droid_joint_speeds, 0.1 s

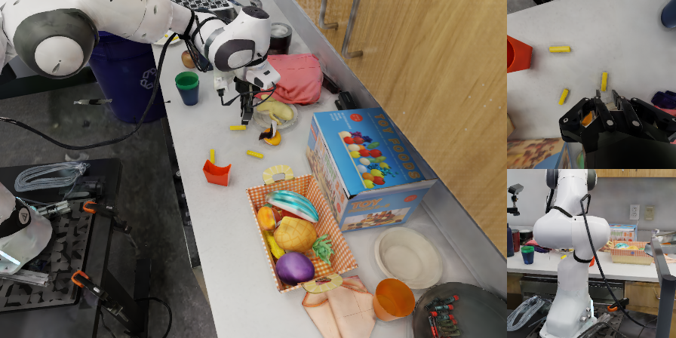R joints 23 44 6 -85 -3 124 31, 608 330 53, -10 0 -99, 4 100 0, 32. Camera 539 -469 800, 8 62 -78, 99 -12 0

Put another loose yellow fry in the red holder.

[0.02, 0.07, -0.01, -0.02, -0.02, 0.11, 0.00, 0.64]
